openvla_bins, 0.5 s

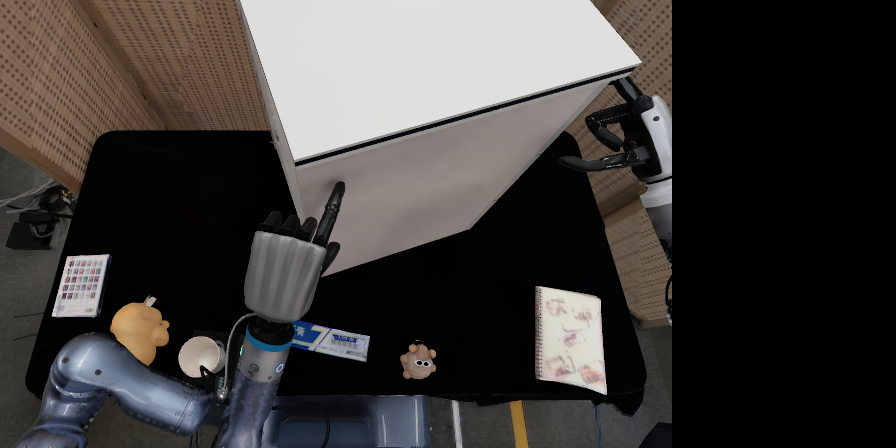R 319 -133 492, -99 -10 -7, 11 -99 -5, 95, tips -12 80 134, -17 159 142, -21 85 84, -35 80 71, -51 87 61. L -4 -5 470, 49 -55 67, 6 -75 -66, 90, tips -18 83 133, -12 159 137, 6 84 83, 22 84 71, 39 90 64. Camera 886, 1 -38 -93

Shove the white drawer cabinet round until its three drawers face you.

125 136 124 127 126 121 253 128 128 128 128 128 128 128 128 128 128 128 128 128 128 128 121 129 128 130 130 128 255 128 128 128 128 128 128 128 128 128 128 128 128 128 128 128
